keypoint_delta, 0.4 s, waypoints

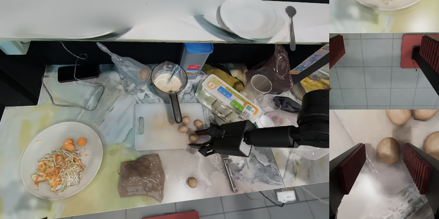R 183 582 146, -37 91 19, 48 1 88, 49. L -278 475 -93, -1 100 -1, 100 1 8, 86. Camera 618, 10 91 41, 99 -11 0

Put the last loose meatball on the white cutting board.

R505480498499500498503500505 L500500500500500500500500500
